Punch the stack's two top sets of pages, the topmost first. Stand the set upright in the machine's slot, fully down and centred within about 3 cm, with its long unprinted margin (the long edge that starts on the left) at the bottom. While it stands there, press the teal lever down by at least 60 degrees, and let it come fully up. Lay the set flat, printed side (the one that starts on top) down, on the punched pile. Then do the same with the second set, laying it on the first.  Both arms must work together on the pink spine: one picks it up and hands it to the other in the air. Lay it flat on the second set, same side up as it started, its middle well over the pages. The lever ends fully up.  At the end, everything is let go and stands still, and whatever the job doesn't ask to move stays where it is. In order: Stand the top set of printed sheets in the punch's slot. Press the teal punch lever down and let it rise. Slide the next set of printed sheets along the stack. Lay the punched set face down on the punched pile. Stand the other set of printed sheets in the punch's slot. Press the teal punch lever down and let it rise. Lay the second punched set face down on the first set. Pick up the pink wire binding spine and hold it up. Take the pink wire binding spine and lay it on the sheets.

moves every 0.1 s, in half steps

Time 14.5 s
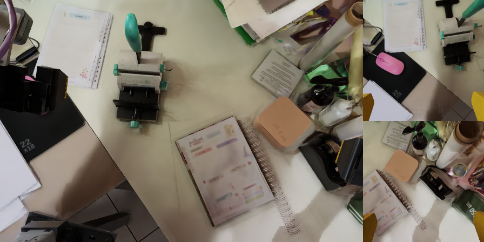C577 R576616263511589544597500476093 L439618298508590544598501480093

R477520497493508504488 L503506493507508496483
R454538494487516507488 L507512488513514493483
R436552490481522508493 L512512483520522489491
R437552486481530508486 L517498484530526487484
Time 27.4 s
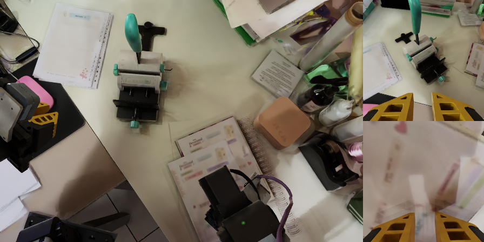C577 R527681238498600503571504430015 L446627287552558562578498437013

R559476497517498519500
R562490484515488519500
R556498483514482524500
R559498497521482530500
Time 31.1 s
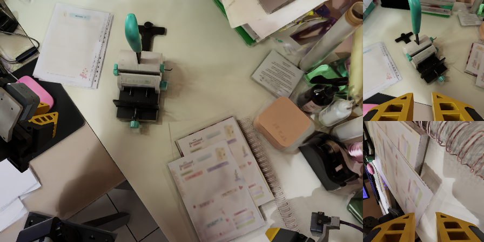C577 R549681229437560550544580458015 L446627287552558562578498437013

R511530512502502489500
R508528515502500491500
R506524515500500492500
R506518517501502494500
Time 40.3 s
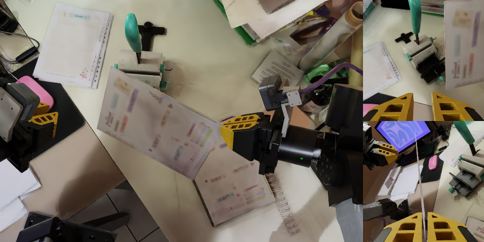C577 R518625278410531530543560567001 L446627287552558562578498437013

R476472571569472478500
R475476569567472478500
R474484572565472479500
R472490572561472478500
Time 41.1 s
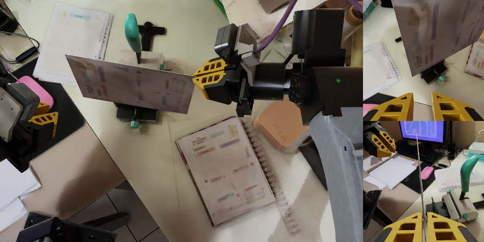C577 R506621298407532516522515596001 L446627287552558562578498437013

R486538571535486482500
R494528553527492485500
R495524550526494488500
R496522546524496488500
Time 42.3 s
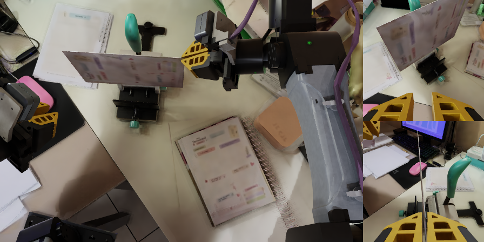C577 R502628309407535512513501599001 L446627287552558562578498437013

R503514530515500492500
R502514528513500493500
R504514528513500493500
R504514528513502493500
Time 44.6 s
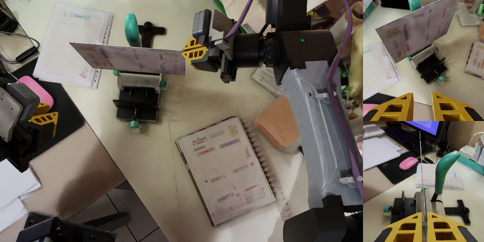C577 R502632315409537516514491599001 L446627287552558562578498437013

R505524497497502505500
R505528495497502505500
R504524493
R505508495
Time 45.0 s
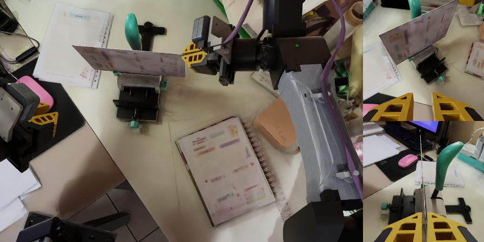C577 R502637315408537517514490599001 L446627287552558562578498437013

R505498495
R506498492
R506500490
R506500488495502503500
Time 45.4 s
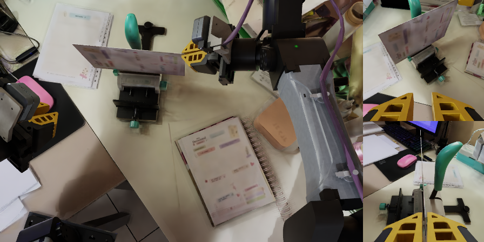C577 R502638316408536517514490598001 L446627287552558562578498437013

R504496489
R504488493
R503482493
R503482493
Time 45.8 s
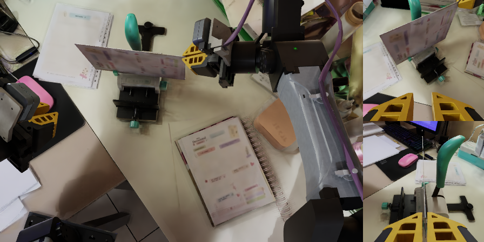C577 R502639315408536517515493599000 L446627287552558562578498437013

R501484496
R500488498
hold
hold
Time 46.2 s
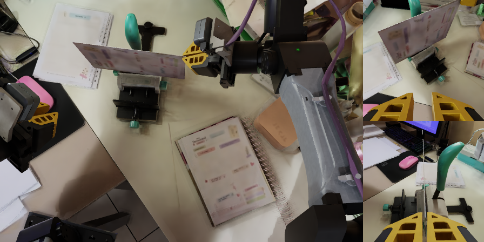C577 R502637314408535517515492599000 L446627287552558562578498437013

hold
R503502503506494499500
R505502505512490497500
R505504505514490497500
R503514503510492498500
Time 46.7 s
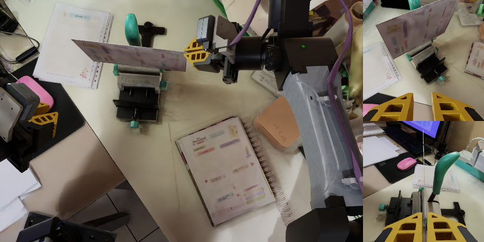C577 R503633315408534518513484598000 L446627287552558562578498437013

R500534502
R498542500
R498550500494498499500
R500556500491498498500
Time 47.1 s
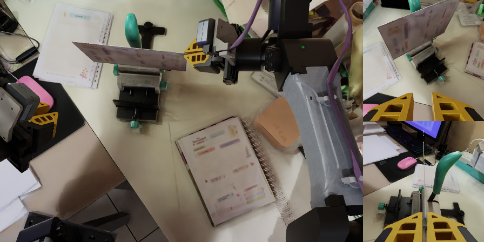C577 R503635314407534517512483598000 L446627287552558562578498437013

R499552502494498499500
R499546506
R499550506494498499500
R499550506491498498500
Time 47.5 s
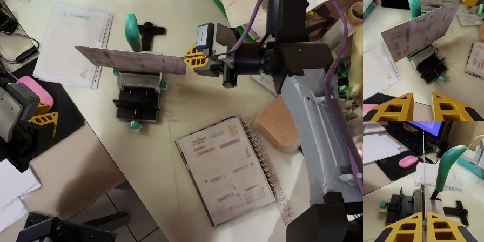C577 R503637314407534516512484598001 L446627287552558562578498437013

R499544506494498499500
R499544506494498499500
R499544506493498497500
R500544508493498497500
R500544508493498497500
R499540506493500497500
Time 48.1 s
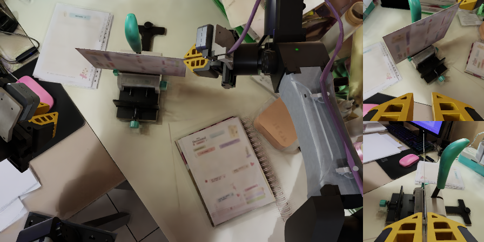C577 R503640315407534515511486598001 L446627287552558562578498437013

R501524504
R500508500
hold
hold
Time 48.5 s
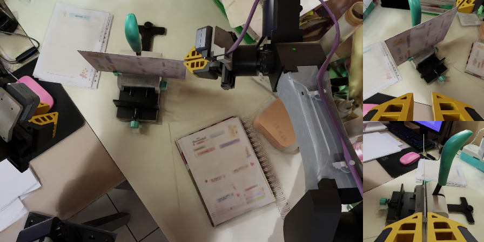C577 R503642315407534514511487599001 L446627287552558562578498437013

R500502500502500500526
R500502500502500500526
R500500500502500500518
hold
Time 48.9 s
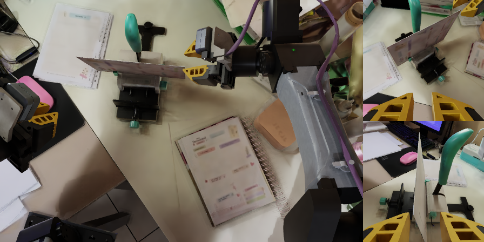C577 R503643315407534515511487599026 L446627287552558562578498437013

hold
hold
R520490497499500496512
R542484494499500494512
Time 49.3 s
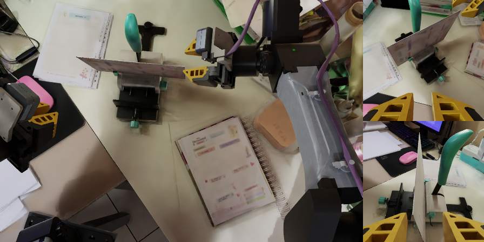C577 R504642315407535515510485598034 L446627287552558562578498437013

R566470491498500490485
R581464487493502489479
R565476481489500490488
R541500458476508485500
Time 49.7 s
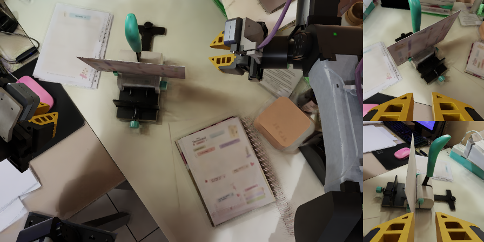C577 R516635316409538519512480597017 L446627287552558562578498437013

R522516444467518481500
R511522440461528480500
R508498447463538482500
R506480466472544484500
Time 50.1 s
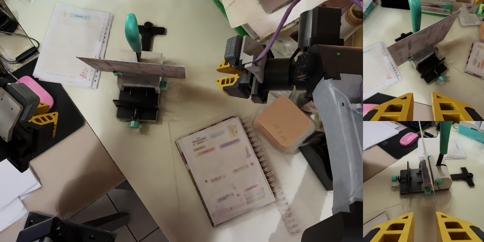C577 R519642307416550521523498597017 L446627287552558562578498437013

R505482478474548486500
R505492485473550488500
R506498488471552490500
R508498490472552492500
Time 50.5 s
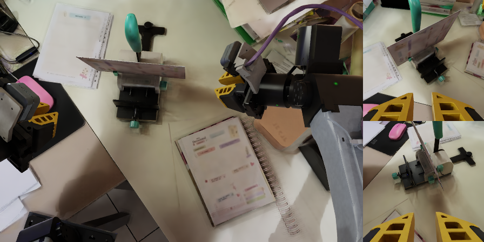C577 R519644302425559529543510590017 L446627287552558562578498437013

R508494490474554494500
R508492490476554493500
R507492488476554493500
R508494490476556493500
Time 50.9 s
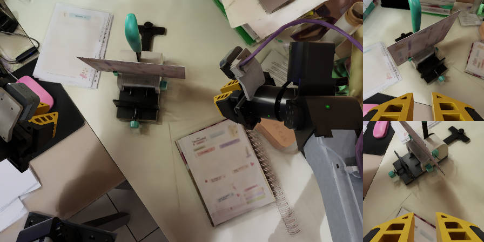C577 R520646298435567536563520575017 L446627287552558562578498437013

R509496488476556493500
R511498487476556493500
R513498487478556493500
R513498485478558493500
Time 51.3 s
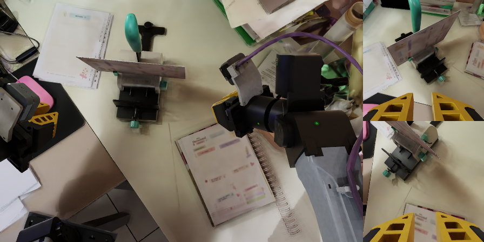C577 R520649294447576538579527555017 L446627287552558562578498437013

R514500482478558493500
R515500478478558493500
R519504475478558493500
R519508467476558493500
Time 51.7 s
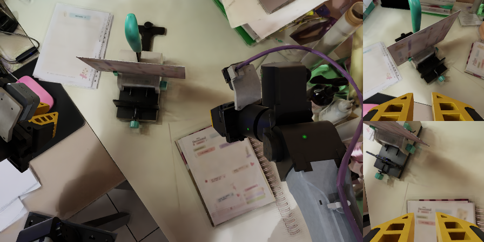C577 R521651291459582540590529532017 L446627287552558562578498437013

R522510460473558492500
R523512449472560492500
R526512443469560491500
R528512436469558489500
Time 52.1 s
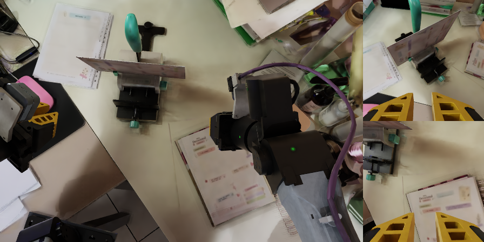C577 R522654284471588537595529506017 L446627287552558562578498437013

R529512432469558489500
R532514427468558487500
R532516425466558487500
R532518425466556485500
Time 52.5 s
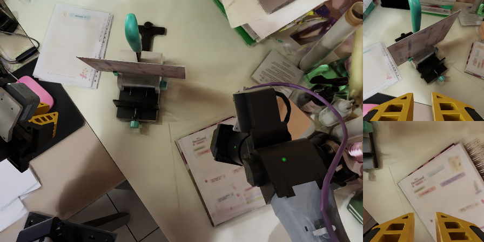C577 R523657276482594528595524480017 L446627287552558562578498437013

R532522425466556485500
R532526425466556485500
R532528427465556483500
R530534435465554483500
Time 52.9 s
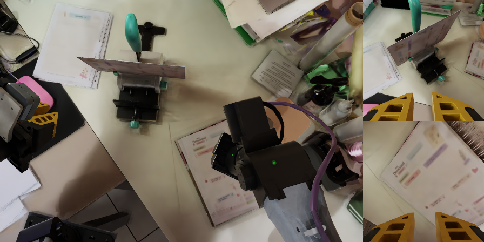C577 R525662268490598517588517456017 L446627287552558562578498437013

R528540444467552483500
R525536457472540484500
R521540466476532485500
R519534475482524486500
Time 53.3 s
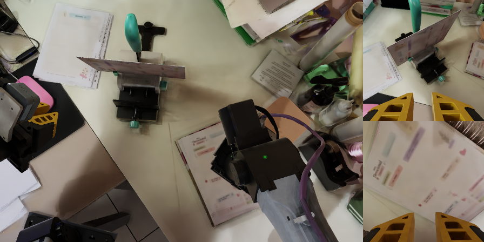C577 R526667264494600507580509440017 L446627287552558562578498437013

R517534477484520485500
R515530484489516486500
R514524489491514488500
R513520493493512489500
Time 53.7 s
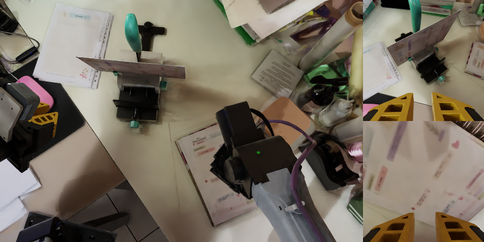C577 R526671262496600501576503435017 L446627287552558562578498437013

R511520495495512489500
R512522497495512489500
R511520495495510489500
R512512497498508490500
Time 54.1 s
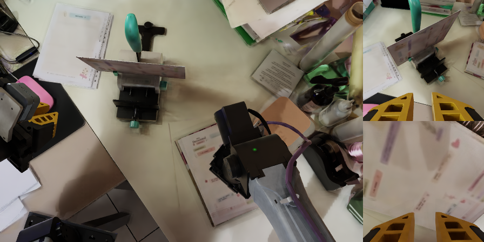C577 R526674262497600499574502433017 L446627287552558562578498437013

R512506497498506490500
R512504497498506490500
R511502495498506490500
R511502495498506490500
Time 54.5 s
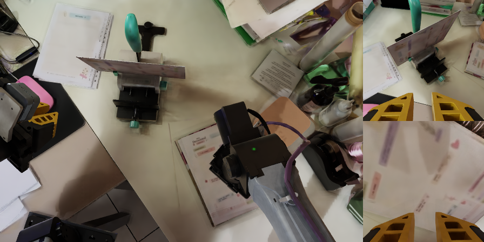C577 R527674262498600499574501432017 L446627287552558562578498437013

R511502495498504490500
R509500494498502492500
R507500494
R503498495
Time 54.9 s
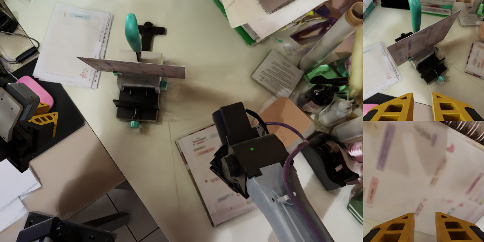C577 R528675262501600500573499431017 L446627287552558562578498437013

R503498493
R501498494
R501498494
R501498494
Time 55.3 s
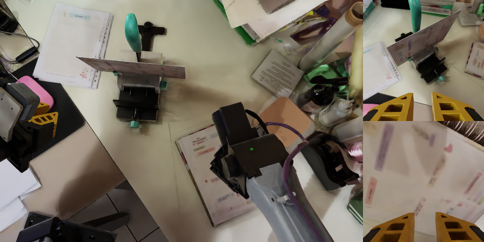C577 R528675262502600499572498431017 L446627287552558562578498437013

hold
hold
hold
hold
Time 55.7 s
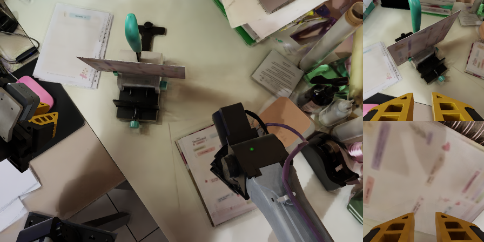C577 R528675261502600498572497431017 L446627287552558562578498437013

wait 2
L520500514493488504500
L541502527485476508500
L555500541482464510500
L541496554482448512500
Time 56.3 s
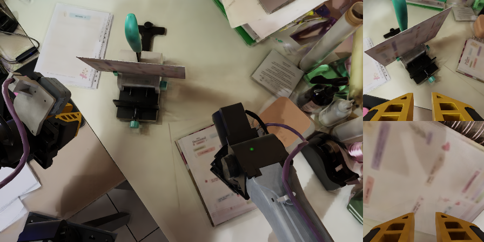C577 R528675261502600498572497431017 L457630287550566556578494437013

L525492570485436514500
L521484581489432515500
L524486593489430515500
L526486595491432514500
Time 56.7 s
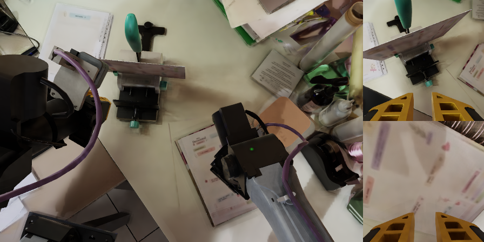C577 R528675261502600498572497431017 L466633295532578553589494455013

L509482574500444510500
L505480573504450509500
L509482574502456508500
L518486578500462508500
